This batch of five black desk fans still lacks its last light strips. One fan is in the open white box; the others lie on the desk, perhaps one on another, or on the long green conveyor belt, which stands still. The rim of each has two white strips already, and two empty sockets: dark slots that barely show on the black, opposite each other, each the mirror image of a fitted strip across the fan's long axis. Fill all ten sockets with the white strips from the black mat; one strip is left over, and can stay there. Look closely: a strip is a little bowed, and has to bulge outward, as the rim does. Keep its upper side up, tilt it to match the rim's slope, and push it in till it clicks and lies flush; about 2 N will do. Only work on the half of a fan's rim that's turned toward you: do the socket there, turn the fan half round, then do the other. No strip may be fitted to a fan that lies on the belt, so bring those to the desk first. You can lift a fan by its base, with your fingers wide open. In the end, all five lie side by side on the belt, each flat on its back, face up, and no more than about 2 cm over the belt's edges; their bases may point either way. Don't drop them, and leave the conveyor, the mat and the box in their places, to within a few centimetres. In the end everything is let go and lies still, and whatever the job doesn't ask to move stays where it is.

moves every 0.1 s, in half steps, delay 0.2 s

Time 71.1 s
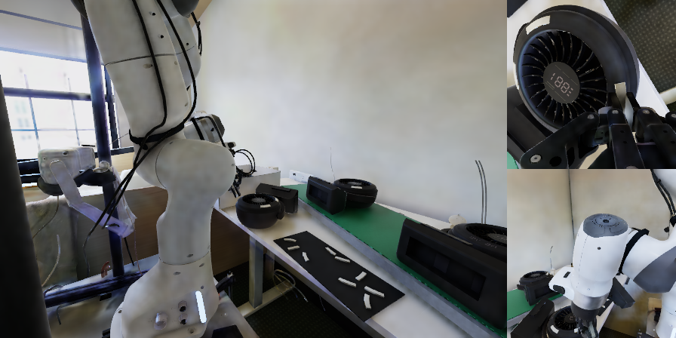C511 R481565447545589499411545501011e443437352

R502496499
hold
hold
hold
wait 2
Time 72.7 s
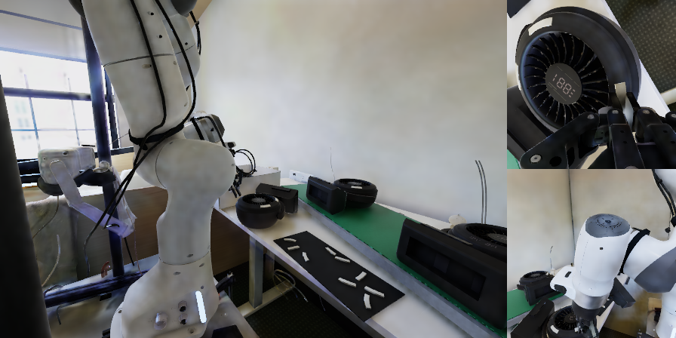C511 R482565447545589500411545501011e443437352

R501506502
R499506503
R501508502
R501508502
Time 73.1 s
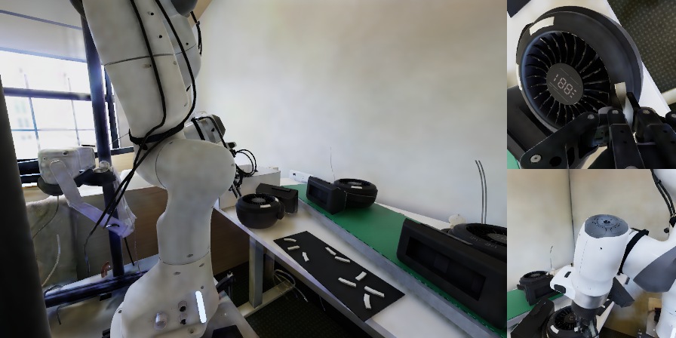C511 R482565447545589499411545500011e443437352

R503510501
R504510500
R505512497
R508512494
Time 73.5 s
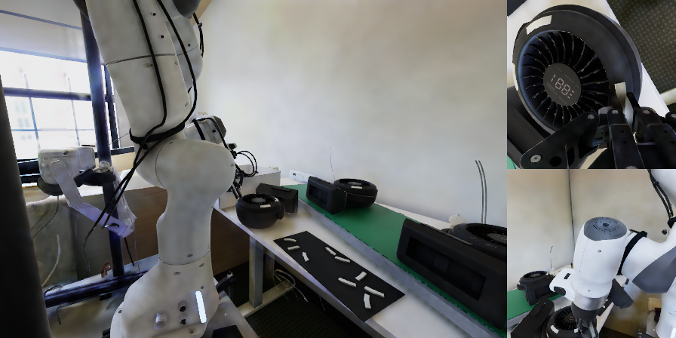C511 R483566447545590500410545499011e444436354

R508512494
R505512493
R506514490
R506516490
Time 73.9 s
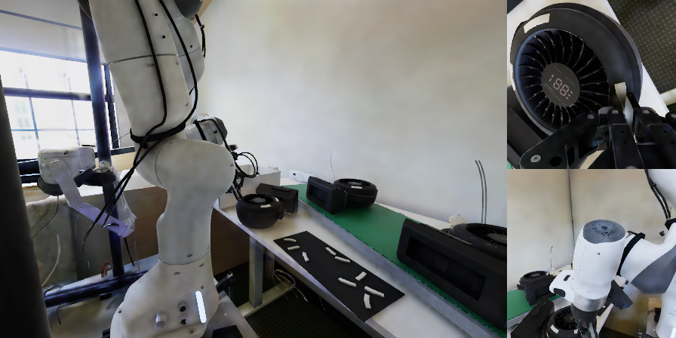C511 R483567447544590500410544499011e445436355

R506516490
R506516490
R503514489
R500512491
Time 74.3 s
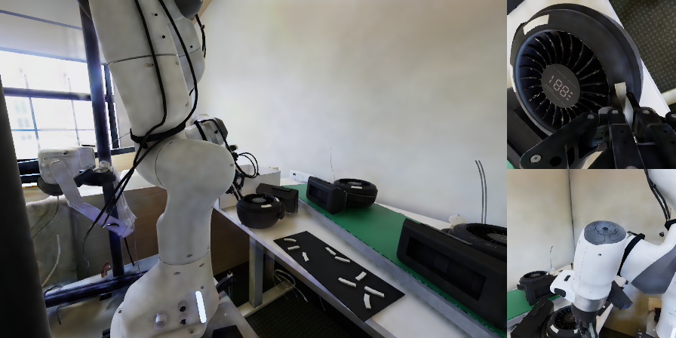C511 R484568447545589500411545499011e445436355

R498508492
R496506493
R496504493
R496504493
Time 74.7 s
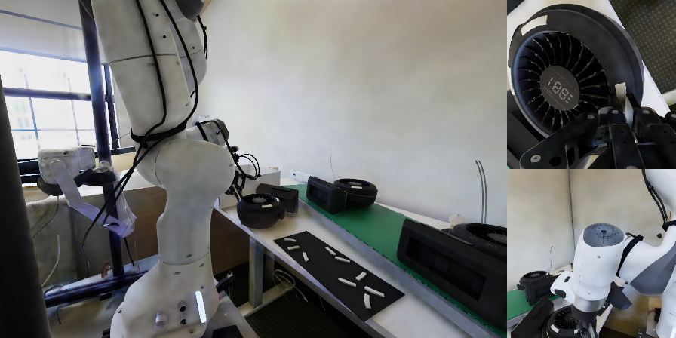C511 R485569446545590500410545499011e445436356

R496504493
R498502496499500498514
R500500500500500500509
R496488500500500500509
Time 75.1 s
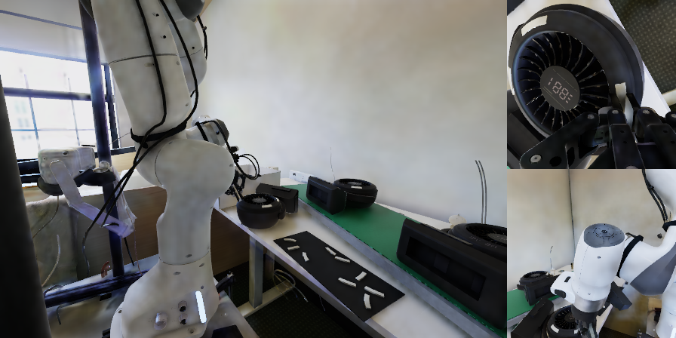C511 R485569446545589500411545499011e445436356

R490474503
R496452518504508503500
R501430531505512504500
R523418556509526509540
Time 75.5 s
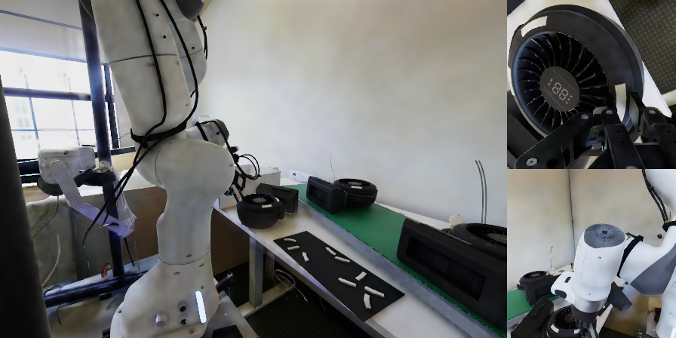C511 R484568447544590500410544500020e445436355

R541416578514536513540
R564436595519556519540
R584460607522572524540
R591486606526590527540
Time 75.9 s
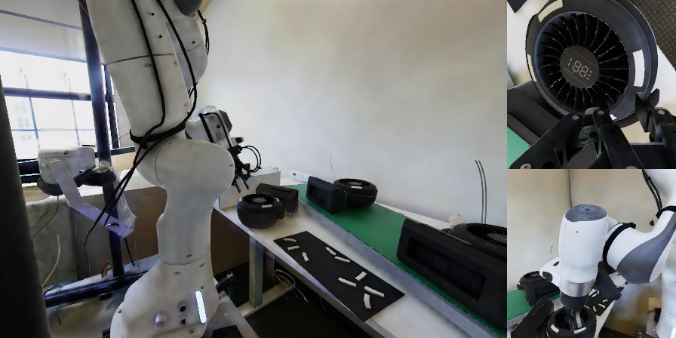C511 R490557456541591501410540518042e447436357

R590502604528602531534
R579508592526612532524
R569506579525618530515
R556502563523622526505
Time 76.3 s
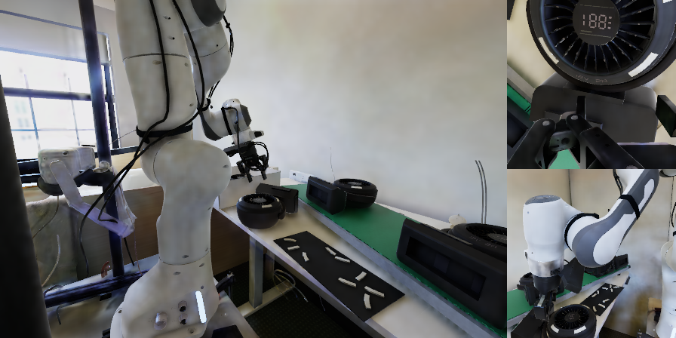C511 R506555468531595500426524563080e458437367

R547498550522624524500
R537496535518626522500
R531492524518626520500
R523494517514622518500
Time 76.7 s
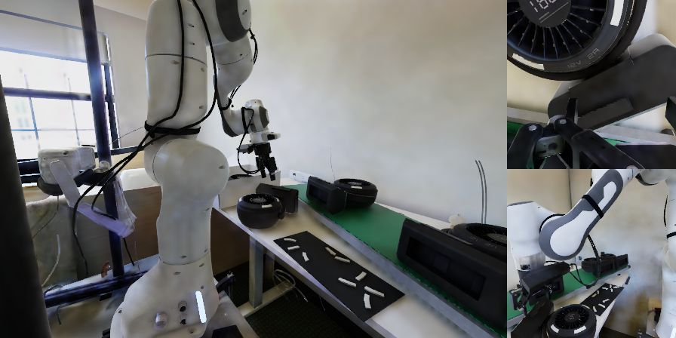C511 R517556475519598498476507597086e468439375

R518496513511618517500
R510506510507598517500
R506516511505582513500
R498524510502556512500
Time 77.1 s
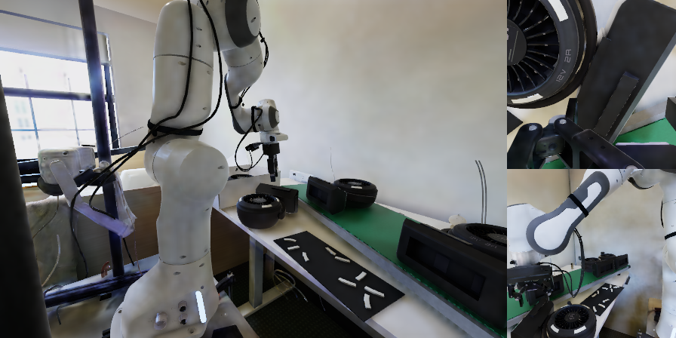C511 R523557475512599497534499594086e473440377

R493530508500536509500
R489518513500520509500
R488506516501512506500
R489496517501508506500
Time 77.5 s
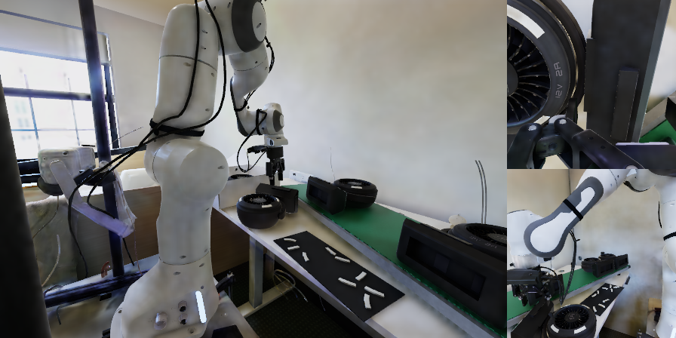C511 R524562474508600495554500584086e476441379

R491492516502506504500
R490492515502504504500
R490492515500504504500
R489494513
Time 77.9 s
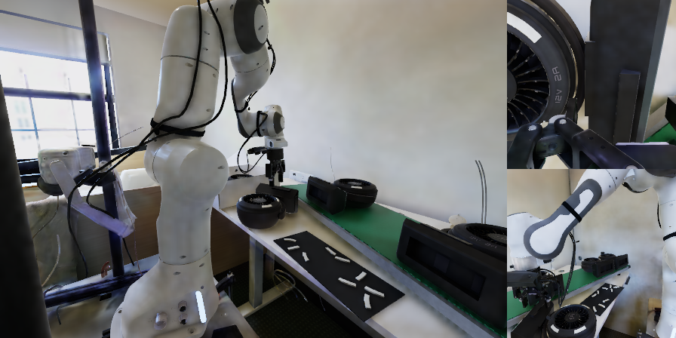C511 R524562475508600495556500583086e477442380

R490496510
R492498502
R495500498
hold
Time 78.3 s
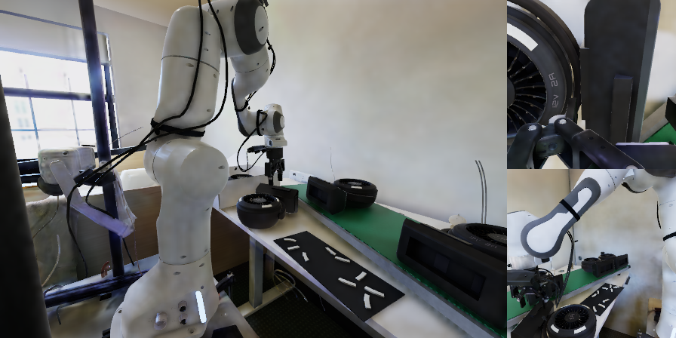C511 R523561477506600496557500582086e477442380

hold
hold
hold
hold
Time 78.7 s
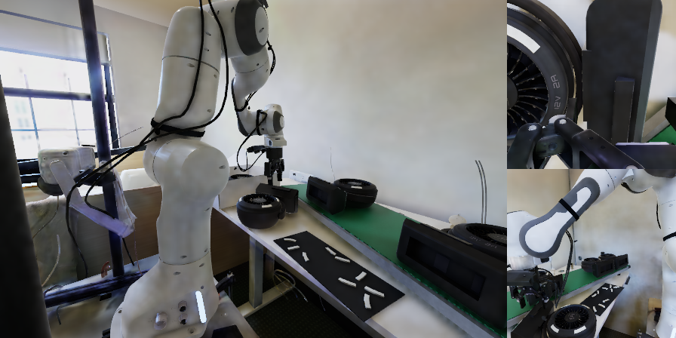C511 R523561476506600495557501582086e477442381

hold
R502512499
R503524496
R503540496
R505552497
R506552499
R508550498
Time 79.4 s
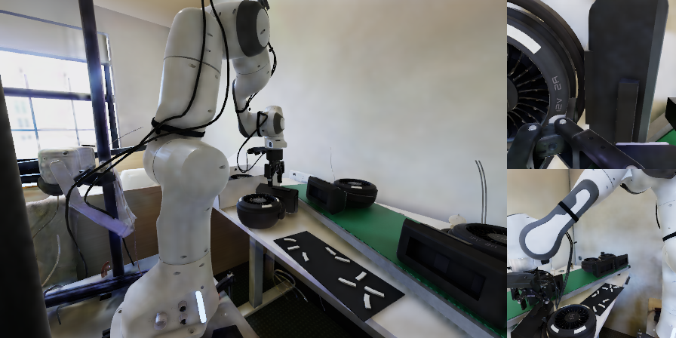C511 R523565476504600494557503582086e479443382

R507540496504500495500
R507532496503498494500
R506524494503498494500
R506520494503498494500
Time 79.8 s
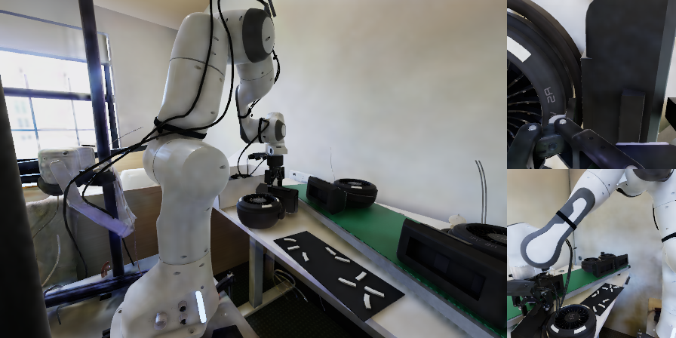C511 R523571476503600494558503581086e481445384

R504516495503498494500
R506516494503498494500
R504512495503498494500
R504510495503496494500
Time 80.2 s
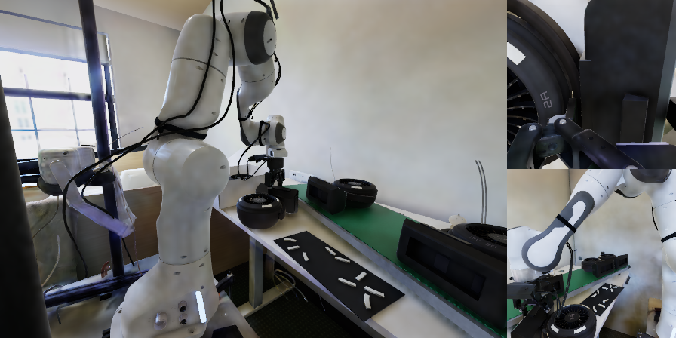C511 R523573476503600494558503581086e482446385

R504508495502496492500
R504506495502496492500
R504506495503498494500
R504506495503498494500
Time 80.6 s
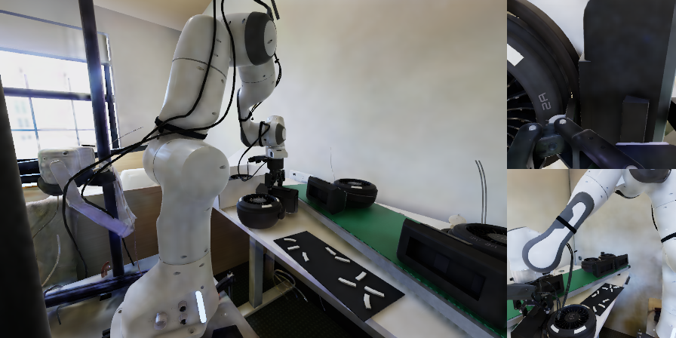C511 R523573476503600494558503581086e483446385

R503504494
R501502493
R502498495
R500494496
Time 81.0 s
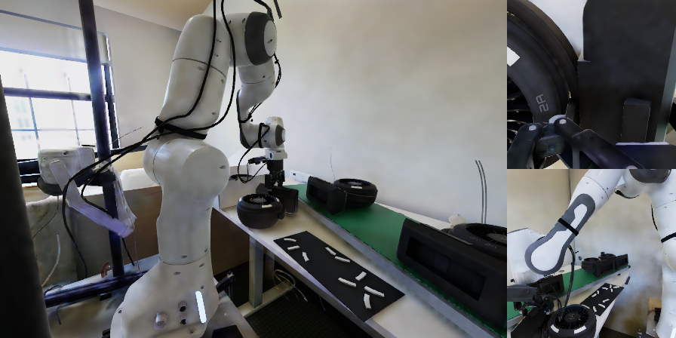C511 R524575476505600496557501582086e483446385

R501492497
R501492497
R501494497
hold
